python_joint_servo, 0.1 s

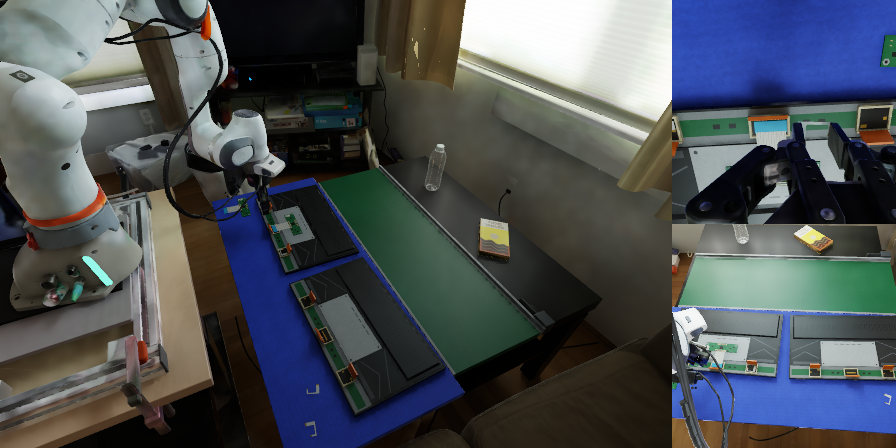R joints 42 59 0 -119 14 179 32, 393 321 102, 2 2 -100, 9 100 2, 27. Camera 236 -642 856, 30 69 -66, 92 -40 0
arm.servo_j([0.726, 1.023, 0.002, -2.071, 0.245, 3.125, 0.556])
arm.gripper.move(0.027)

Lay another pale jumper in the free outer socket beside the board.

arm.servo_j([0.807, 1.057, -0.041, -1.953, 0.251, 3.011, 0.606])
arm.gripper.move(0.000)
